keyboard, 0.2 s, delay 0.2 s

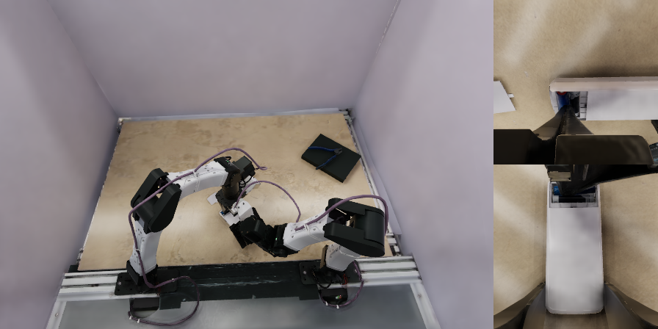R -30 926 346, -54 60 60, 74 0 67, 54. L -95 916 421, 1 100 2, 65 1 -76, 0. Camera 945, -1 83 56, 100 2 0

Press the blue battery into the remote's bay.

R> x40 L> r2 w1
